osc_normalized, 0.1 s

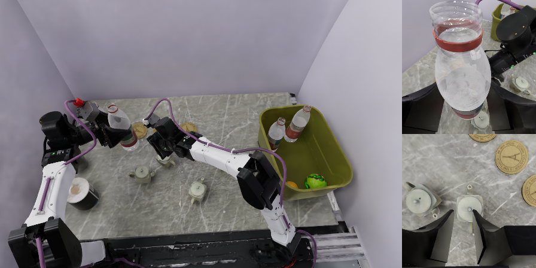R 382 126 136, 50 56 -66, 74 -68 -2, 30. L 370 224 318, 52 -85 -6, -85 -52 2, 60. Camera -124 -5 955, 57 -4 -82, -6 -100 0

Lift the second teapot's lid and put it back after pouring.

[0.002, 0.000, -0.003, 0.000, 0.000, 0.000, 0.30, 0.000, 0.000, 0.000, 0.000, 0.000, 0.000, -0.29]
